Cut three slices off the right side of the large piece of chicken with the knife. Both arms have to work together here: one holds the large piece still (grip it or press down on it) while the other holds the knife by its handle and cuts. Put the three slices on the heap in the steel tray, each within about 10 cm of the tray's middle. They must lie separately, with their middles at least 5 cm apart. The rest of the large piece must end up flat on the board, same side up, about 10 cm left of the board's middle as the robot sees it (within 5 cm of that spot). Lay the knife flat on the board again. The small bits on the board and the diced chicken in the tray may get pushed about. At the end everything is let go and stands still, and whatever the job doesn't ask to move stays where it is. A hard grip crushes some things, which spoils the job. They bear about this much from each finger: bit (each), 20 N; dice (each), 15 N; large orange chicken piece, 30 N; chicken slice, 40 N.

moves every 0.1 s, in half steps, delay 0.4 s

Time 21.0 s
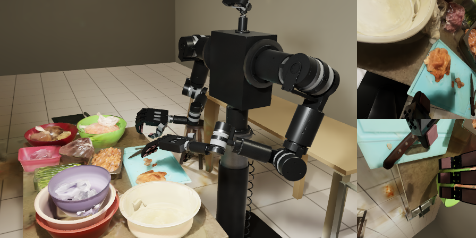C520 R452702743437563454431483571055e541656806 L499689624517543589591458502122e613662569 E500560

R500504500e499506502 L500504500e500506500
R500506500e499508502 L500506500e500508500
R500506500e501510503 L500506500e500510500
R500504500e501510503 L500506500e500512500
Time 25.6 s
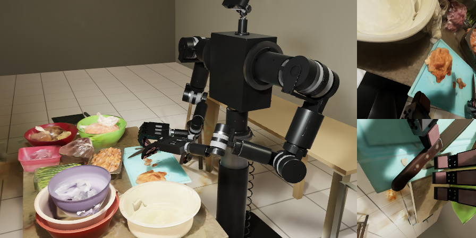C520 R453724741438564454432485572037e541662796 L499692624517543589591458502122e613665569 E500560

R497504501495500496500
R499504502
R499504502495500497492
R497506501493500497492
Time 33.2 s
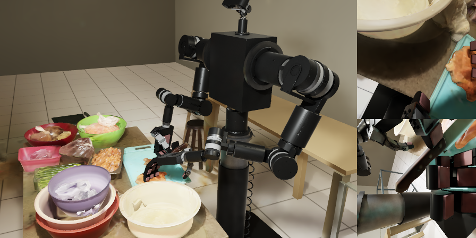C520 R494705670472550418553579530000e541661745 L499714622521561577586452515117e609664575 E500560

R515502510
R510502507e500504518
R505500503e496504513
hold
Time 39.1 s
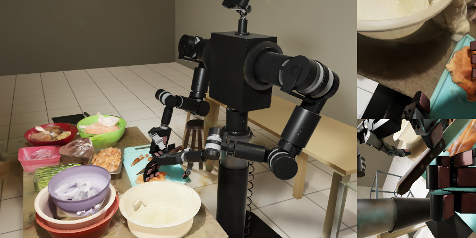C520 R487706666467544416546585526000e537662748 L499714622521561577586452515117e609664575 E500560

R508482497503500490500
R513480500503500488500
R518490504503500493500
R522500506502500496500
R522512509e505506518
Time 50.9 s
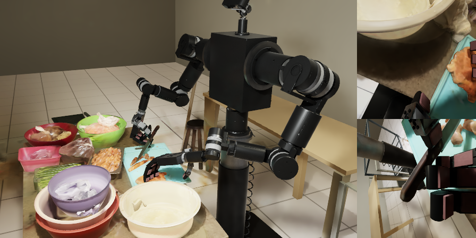C520 R460707730506561421522577561000e507659790 L499714622520561577586452515117e610664575 E500560

R501492498
R503482499
R510472485500504500500
R517468470499508502500
R527474440496514503500
R536482417496522503500
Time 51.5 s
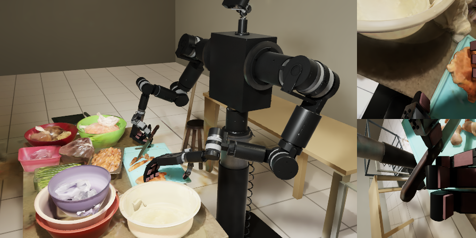C520 R460705730505561421522576561000e507659789 L499714622520561577586452515117e610664575 E500560

R543490399496526503500
R548496388496528505500
R550498384496528505500
R552498385496528503500
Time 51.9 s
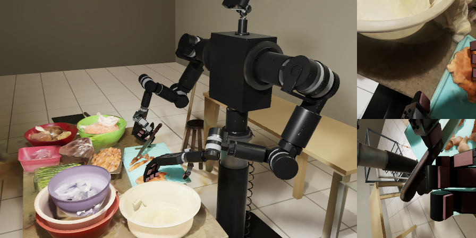C520 R464700721497560420527577557000e507661783 L499714622520561577586452515117e610664575 E500560

R550502389496528503500
R548504392496526503500
R544512406496522503500
R539518417496518503500
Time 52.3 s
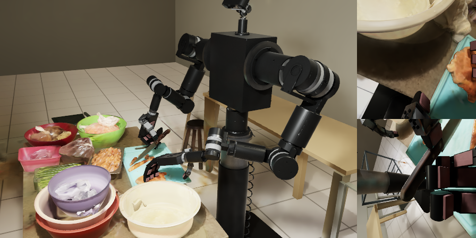C520 R473699698476558422537580548000e515664765 L499714622520561577586452515117e610664575 E500560

R532522435497516501500
R527522449498512499500
R519518465500508500500
R511512477
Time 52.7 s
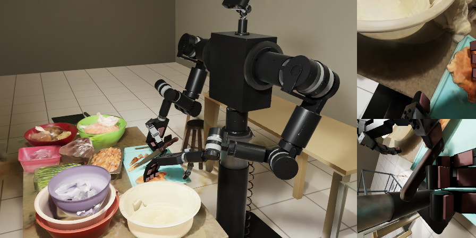C520 R482701677460555427543582538000e525663749 L499714622520561577586452515117e610664575 E500560

R505506489
R504502497
hold
hold
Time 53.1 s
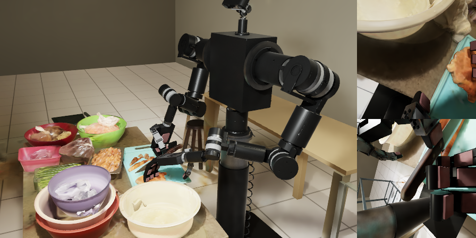C520 R486705667453554430546582533000e532662743 L499714622520561577586452515117e610664575 E500560

R503496495501502498500
R506492487502502496500
R511486474505502494500
R514482467507502490500
R521482470504502491500e473488464
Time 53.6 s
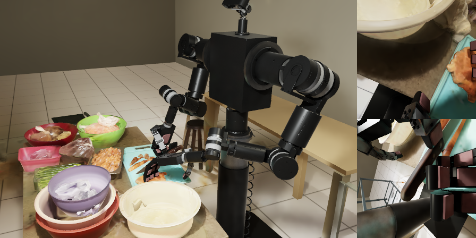C520 R487705666453555431546582533000e532661740 L499714622520561577586452515117e610664575 E500560

R525486477504502491500e477492475
R524498492504500495500
R524508501
R522518506
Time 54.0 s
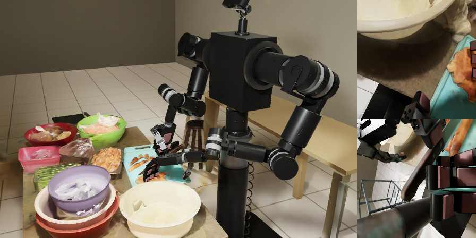C520 R490702661455560433551578535000e530659734 L499714622520561577586452515117e610664575 E500560

R519522507e497510521
R520520510e493510523
R518518513
R522514515
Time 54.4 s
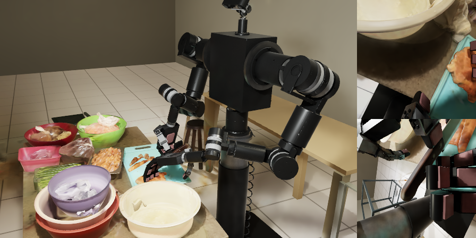C520 R495702660456562435554576537000e529659733 L499714622520561577586452515117e610664575 E500560

R525508517
R526504515
R524504514
R517502511e495506515
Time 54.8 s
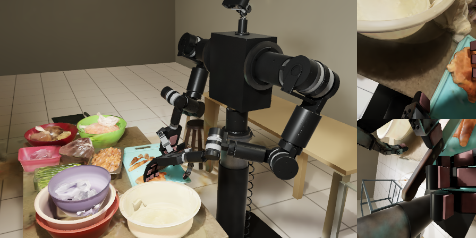C520 R499706662457562435554576537000e531660737 L499714622520561577586452515117e610664575 E500560

R512502508e488506512
R503500504
hold
hold
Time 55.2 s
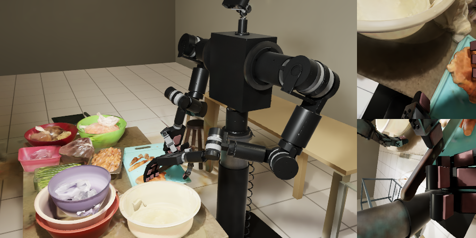C520 R504707665457562435554576537000e533661740 L499714622520561577586452515117e610664575 E500560

hold
R496502503
R494502504
R489502517
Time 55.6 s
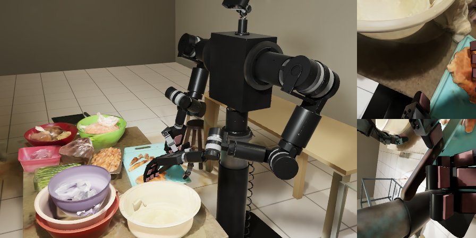C520 R504707665457562435554576537000e532662742 L499714622520561577586452515117e610664575 E500560

R486502529
R486504551500490500500
R486502569500482500500
R474502585500476500500
R464502591500468500500
R445502589502462501500
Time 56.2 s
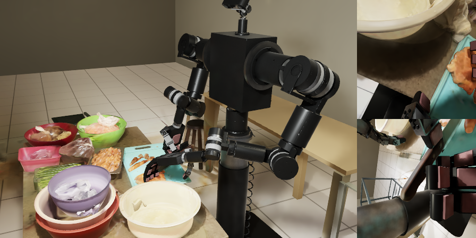C520 R502707670458562434553576538000e530663746 L499714622520561577586452515117e610664575 E500560

R434502585502460501500
R424502578499462502500
R420502572499462502500
R424502559502466501500
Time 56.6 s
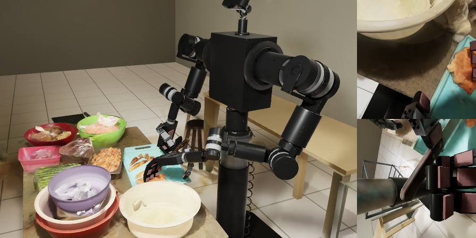C520 R497707688475563426544575549000e523665762 L499714622520561577586452515117e610664575 E500560

R432500547500472500500
R452500530500482500500
R469500518500490500500
R486500506
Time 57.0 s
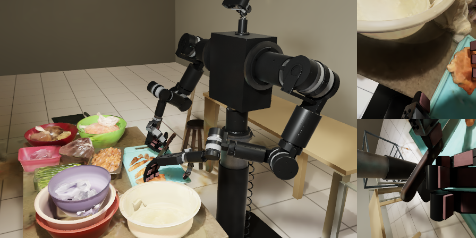C520 R482707703498562422526576560000e509663777 L499714622520561577586452515117e610664575 E500560

R496500503
hold
hold
hold
